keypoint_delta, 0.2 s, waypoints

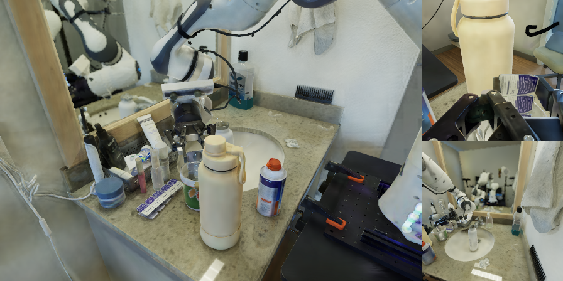R -41 341 501, 19 26 -95, -98 4 -19, 45. Camera 495, 0 51 86, 100 1 0

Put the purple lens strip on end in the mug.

R501500500524500505480503495
